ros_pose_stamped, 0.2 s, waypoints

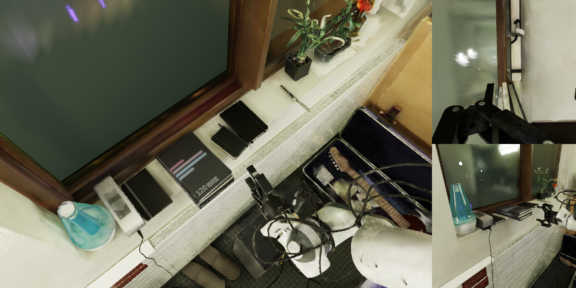R 627 19 -3, 98 -19 -3, -3 0 -100, 88. Camera 410 350 944, 34 -30 -89, -67 -74 0
pose: {position: {x: 0.6272, y: 0.0187, z: -0.0032}, orientation: {x: -0.456, y: 0.553, z: -0.539, w: 0.441}}
gripper: {position: 0.0876}

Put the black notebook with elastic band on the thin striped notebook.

pose: {position: {x: 0.6311, y: -0.0270, z: 0.0172}, orientation: {x: -0.431, y: 0.562, z: -0.560, w: 0.429}}
gripper: {position: 0.0874}
